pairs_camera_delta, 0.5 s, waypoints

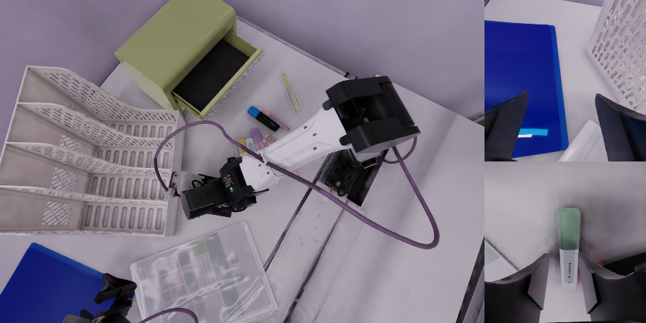R -60 104 712, -37 18 91, 15 -95 26, 38. L -331 301 586, -84 -43 32, 49 -87 10, 87. Camera 736, -1 -25 -97

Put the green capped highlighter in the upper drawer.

R: position x=-1 y=-1 z=+17 rotation rx=+0.5 ry=-0.1 rz=-0.3 grip=-5 | L: position x=+0 y=+0 z=+0
